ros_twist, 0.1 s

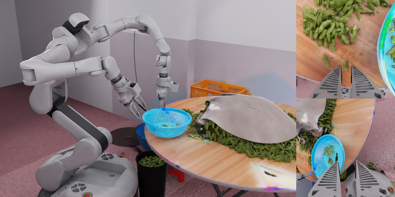R 465 -170 183, 37 40 -84, -21 -84 -50, 50. L 455 221 34, -1 -1 -100, 11 -99 0, 29. Camera 1030 -1601 825, -33 88 -34, 94 35 0

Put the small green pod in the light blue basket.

right_twist: {linear: {x: 0.000, y: 0.000, z: 0.000}, angular: {x: 0.00, y: 0.00, z: 0.00}}
right_gripper: {position: 0.050}
left_twist: {linear: {x: 0.000, y: -0.004, z: -0.022}, angular: {x: 0.00, y: 0.00, z: 0.00}}
left_gripper: {position: 0.029}
